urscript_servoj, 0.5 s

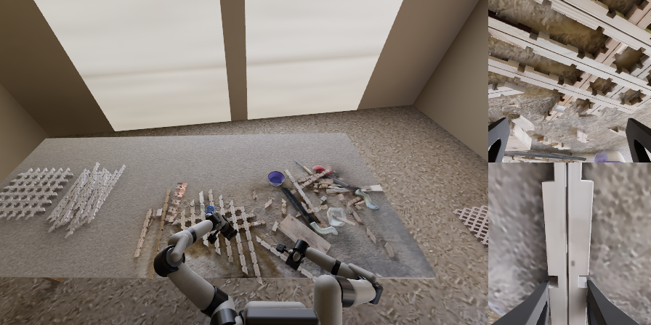R joints -24 53 -53 -124 41 79 1, 310 -160 18, 2 3 -100, 80 -60 0, 26. L joints 42 146 52 -118 -78 -30 16, 457 187 142, 24 -30 -92, 77 63 0, 87. Camera -64 74 1239, 69 2 -72, 0 -100 -3
servoj([-0.4133, 0.9231, -0.9212, -2.1715, 0.7118, 1.3778, 0.0222]) # right
rq_move(180) # right
servoj([0.7288, 2.5481, 0.9147, -2.0632, -1.3564, -0.5255, 0.2875]) # left
rq_move(8) # left

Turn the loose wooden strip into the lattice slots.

servoj([-0.6100, 0.9344, -1.0827, -2.1847, 0.6395, 1.3842, -0.1364]) # right
rq_move(120) # right
rq_move(9) # left
